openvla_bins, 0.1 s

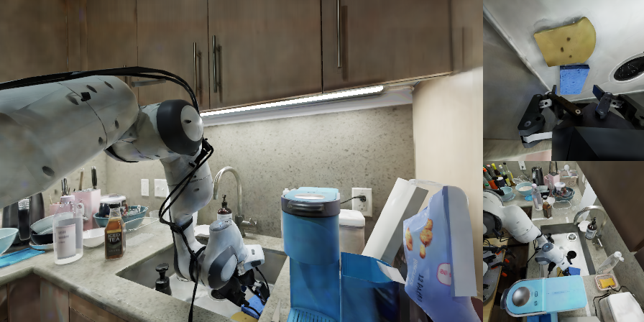R 47 490 700, 32 88 35, -73 0 68, 88. Camera 388, -2 -100 -1

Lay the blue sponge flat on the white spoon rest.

129 132 129 128 128 128 255
